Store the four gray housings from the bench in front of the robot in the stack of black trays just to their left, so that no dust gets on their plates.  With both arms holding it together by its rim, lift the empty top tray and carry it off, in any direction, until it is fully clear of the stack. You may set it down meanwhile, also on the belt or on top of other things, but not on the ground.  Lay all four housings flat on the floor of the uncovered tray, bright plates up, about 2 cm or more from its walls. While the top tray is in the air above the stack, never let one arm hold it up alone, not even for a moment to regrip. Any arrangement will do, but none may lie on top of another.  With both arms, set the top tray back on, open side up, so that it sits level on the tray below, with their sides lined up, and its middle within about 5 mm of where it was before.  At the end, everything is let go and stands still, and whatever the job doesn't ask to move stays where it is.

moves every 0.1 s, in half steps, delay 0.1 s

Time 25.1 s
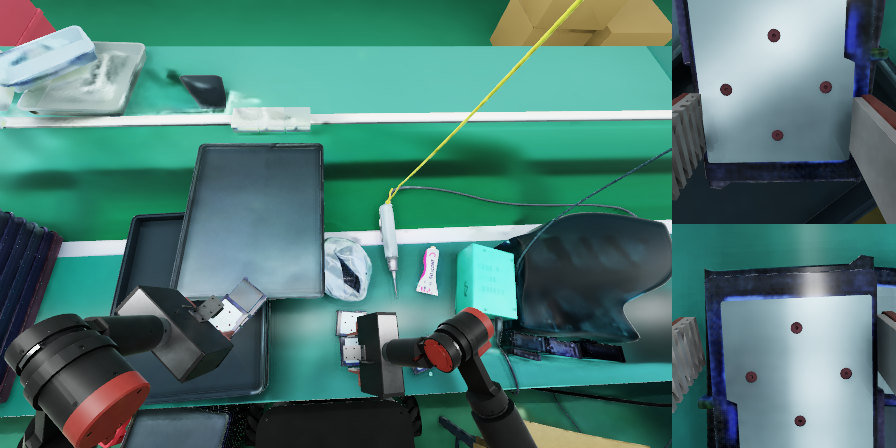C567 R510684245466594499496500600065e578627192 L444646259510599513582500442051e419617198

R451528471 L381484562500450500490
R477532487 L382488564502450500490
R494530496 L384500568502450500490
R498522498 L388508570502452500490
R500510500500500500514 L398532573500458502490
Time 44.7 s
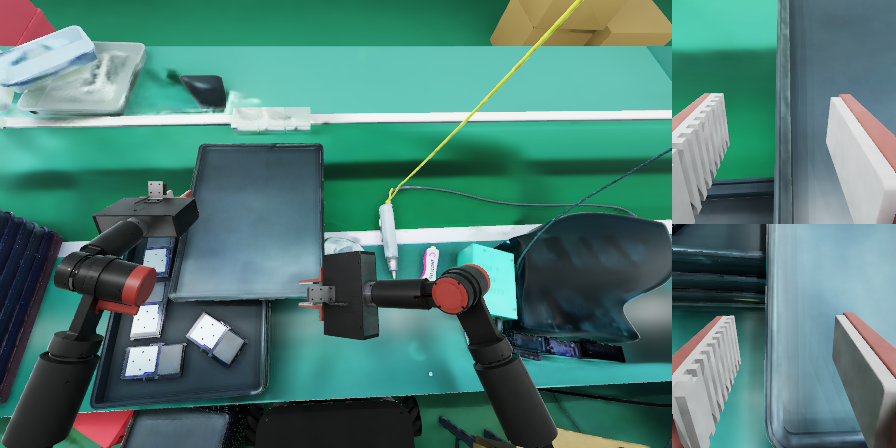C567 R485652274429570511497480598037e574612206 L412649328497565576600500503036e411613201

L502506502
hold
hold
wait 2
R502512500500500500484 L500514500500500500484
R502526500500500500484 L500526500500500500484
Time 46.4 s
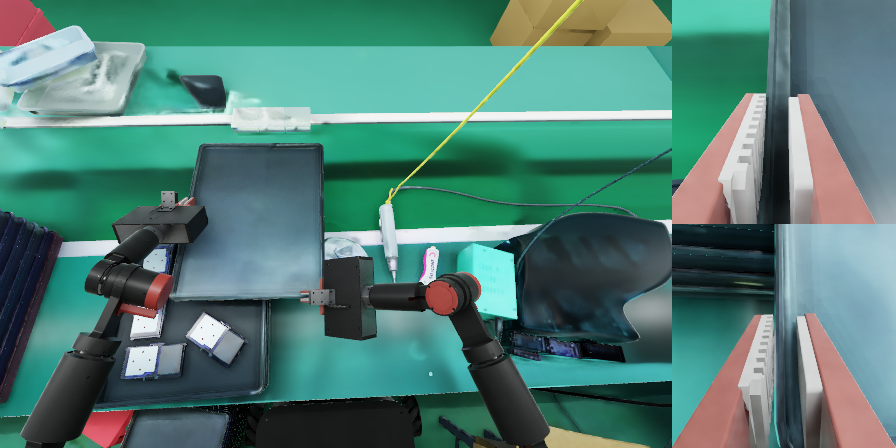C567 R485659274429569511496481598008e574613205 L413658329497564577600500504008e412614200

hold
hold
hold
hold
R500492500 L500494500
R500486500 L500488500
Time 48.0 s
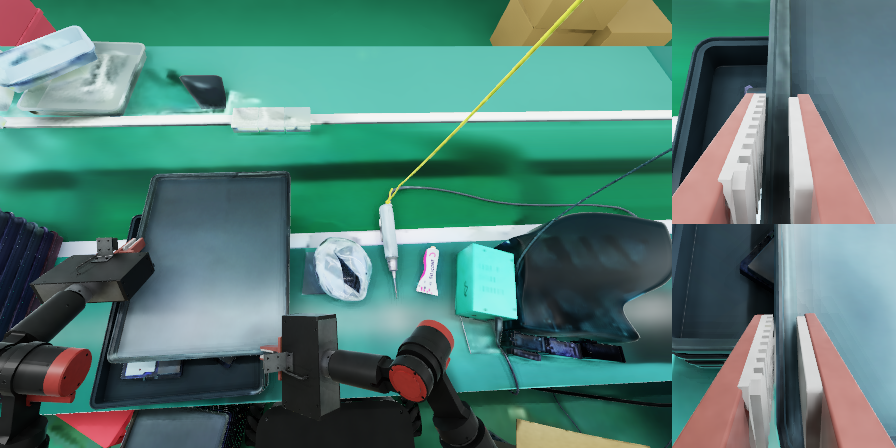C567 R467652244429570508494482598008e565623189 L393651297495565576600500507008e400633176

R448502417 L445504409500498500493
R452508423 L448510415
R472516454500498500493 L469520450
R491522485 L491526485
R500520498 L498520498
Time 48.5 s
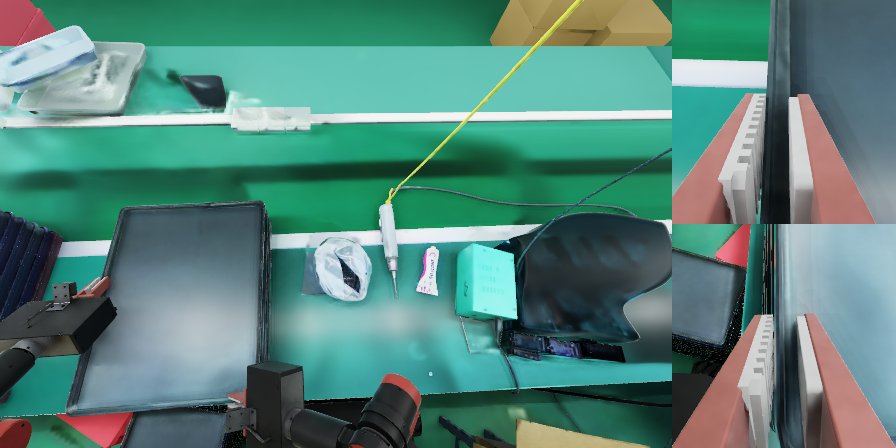C567 R456654227429570507492482598009e560626178 L382654278494565576600499508008e393638160

R500512500 L500512500
R500504500 L500506500
L500500500
hold
hold
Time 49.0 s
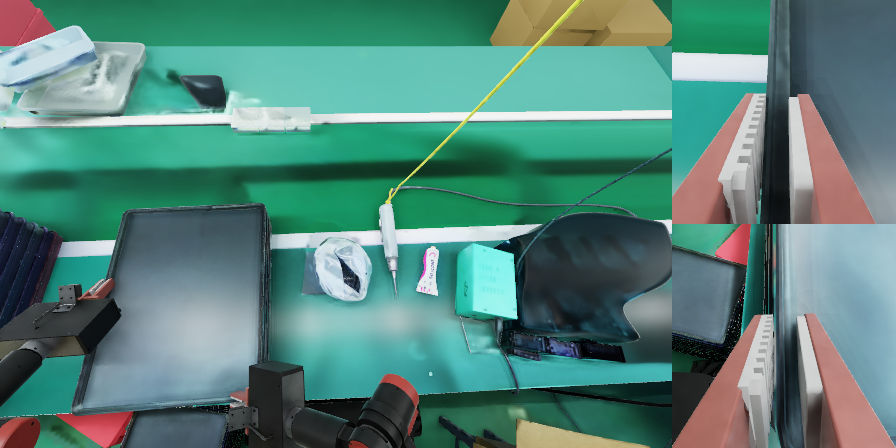C567 R456656227429570507492482598009e560626177 L382657278494565576600499508008e394639158

R500502500 L500500502500498500493
R502502502 L502502500
R504504502500498500493 L502506500
R504510502 L500508500
R502512502 L502510500
R500512500 L502512500
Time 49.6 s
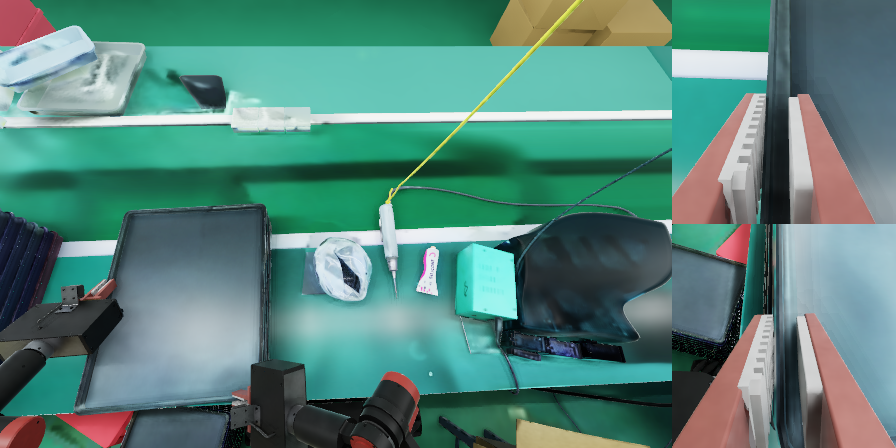C567 R457658227429570506491482598009e561627178 L382658278494565575600499509008e395639158

R500512498 L500510500
R500510500 L500508500
R500506500 L500506500
R500504500 L500504500
hold
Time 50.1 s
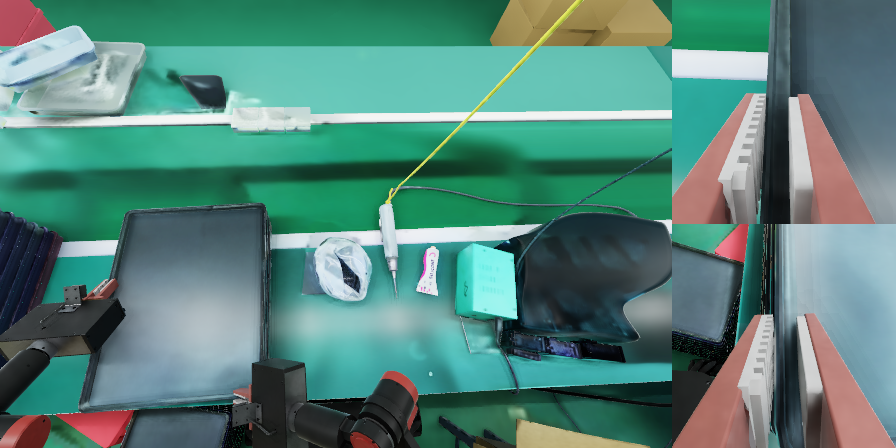C567 R457659228428570507491481598009e561627177 L382659279493565576600499509008e395639157

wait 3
R500502498500500500519 L500502500500500500519
R500500500500500500519 L500502500500500500519
R500500500500500500513 L500500500500498500513
hold
hold
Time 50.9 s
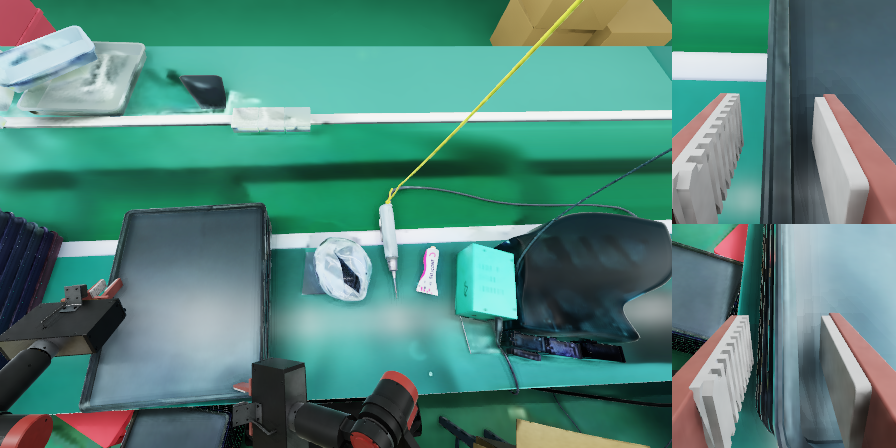C567 R457660228428569507491481598026e561627177 L382659279493564576600500509025e396639157

hold
hold
R504480500 L500482498
R506458500 L500466496
R544450500500500500540 L492446468500500500540
R580452500500500500540 L485430439502500500540
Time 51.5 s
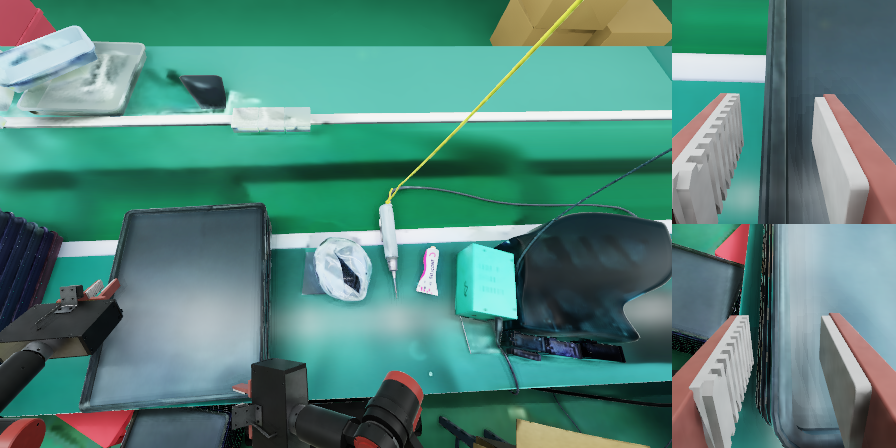C567 R459654228428569507490480598031e562627178 L382654277493565576600500509030e395639157

R612464502500500500535 L474434419500500500535
R628472501500500500522 L471442408500500500522
R632482501500500500510 L477472437500500502510
R628488501 L484502467
R592506501 L493506488
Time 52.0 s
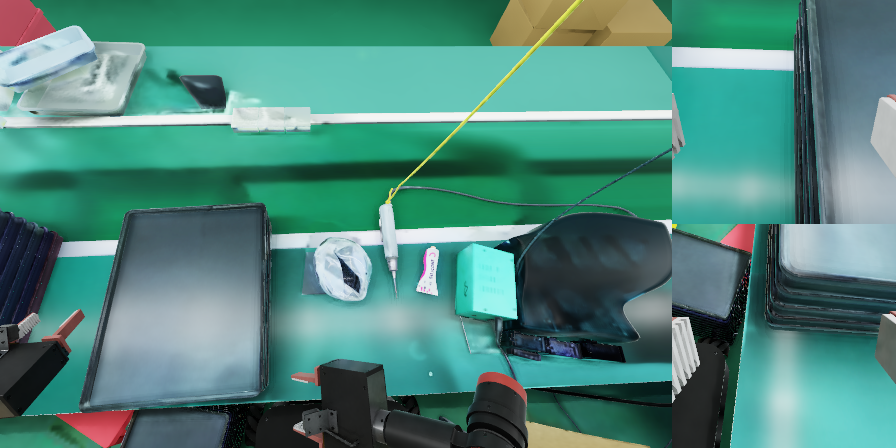C567 R489645228428569507490480598070e577634178 L376642259493564576600500509069e389639149

R556518499 L498502496
R526514499
R508504500
hold
hold
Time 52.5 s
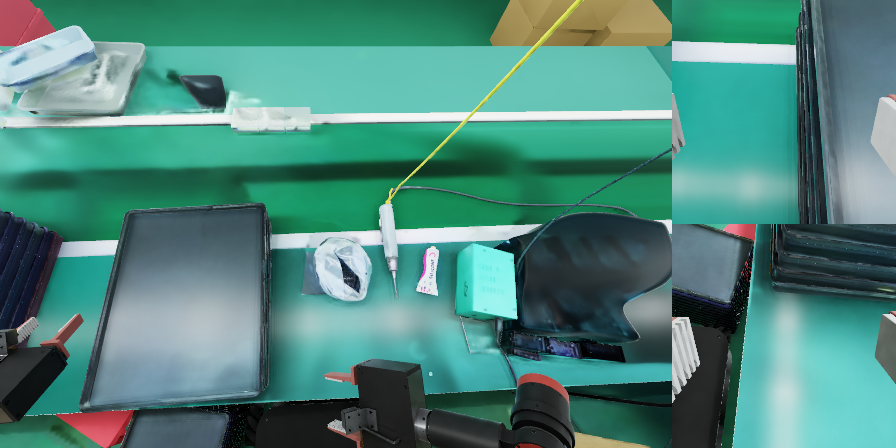C567 R500647228428569507490481598070e585637176 L376642258493564576600500509069e389639147

hold
hold
hold
hold
hold
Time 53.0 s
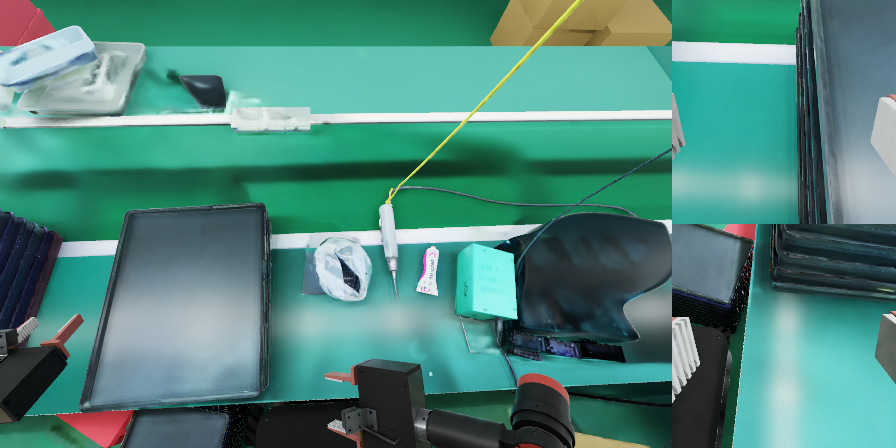C567 R500647228428569507490481598070e585637176 L376642258493564576600500509069e389639147

hold
hold
hold
hold
hold
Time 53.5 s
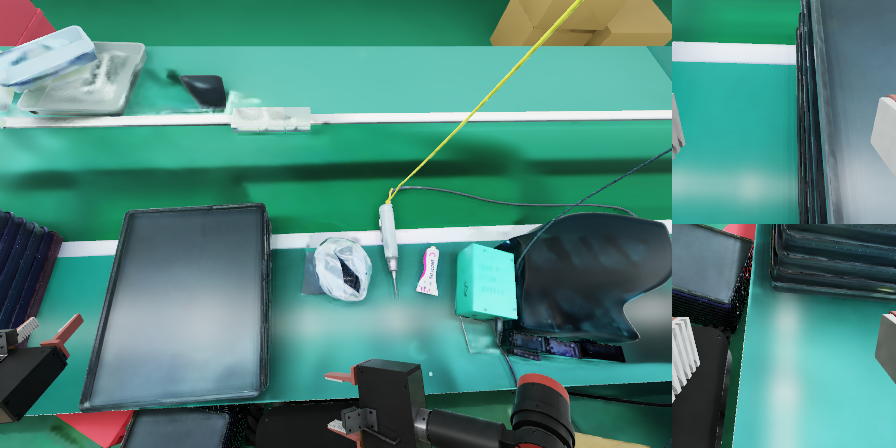C567 R500647228428569507490481598070e585637176 L376642258493564576600500509069e389639147

done
